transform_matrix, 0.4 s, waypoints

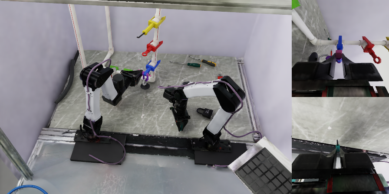R 78 -144 42, -3 1 -100, 27 -96 -2, 11. L 371 97 152, 93 -37 1, -1 -1 100, 19. Camera -740 -45 1165, 67 7 -74, 9 -100 -1
right matrix: 0.962 0.273 -0.025 0.078 0.273 -0.962 0.011 -0.144 -0.021 -0.017 -1.000 0.042; gripper: 0.011
left matrix: 0.365 -0.014 0.931 0.371 0.931 -0.013 -0.366 0.097 0.017 1.000 0.009 0.152; gripper: 0.019

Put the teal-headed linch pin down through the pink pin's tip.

right matrix: 0.957 -0.288 -0.021 0.155 -0.287 -0.958 0.020 -0.139 -0.026 -0.013 -1.000 0.054; gripper: 0.000
left matrix: 0.365 -0.014 0.931 0.371 0.931 -0.013 -0.365 0.097 0.017 1.000 0.008 0.152; gripper: 0.000
